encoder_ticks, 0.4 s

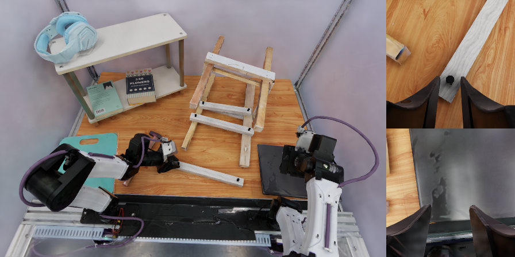R joints -20 38 39 -56 -7 -10, 162 -351 127, 57 -8 -81, -13 -99 1, 52. L joints -30 79 14 33 40 22, 204 72 43, 24 -88 -40, -96 -26 0, 22. Camera -173 15 846, 57 -1 -82, 3 -100 3
1819,2483,2495,1408,1965,1931,52,1707,2942,2213,2419,2503,2299,22

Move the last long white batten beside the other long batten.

2061,2301,2377,1416,1973,1900,52,1747,2778,2243,2192,2467,2277,25
